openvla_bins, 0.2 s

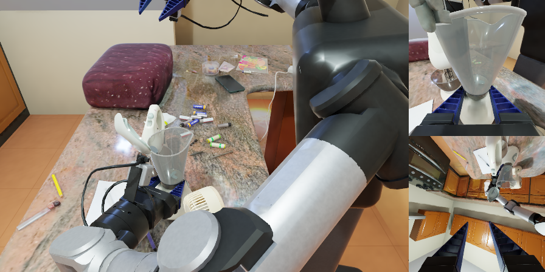R -124 -285 688, -39 86 -34, 92 37 -13, 50. L -77 106 711, 44 -42 80, 90 25 -36, 54. Camera 588, 0 -81 -59

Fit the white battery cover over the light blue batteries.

128 128 128 128 128 128 122 128 129 128 128 128 128 32
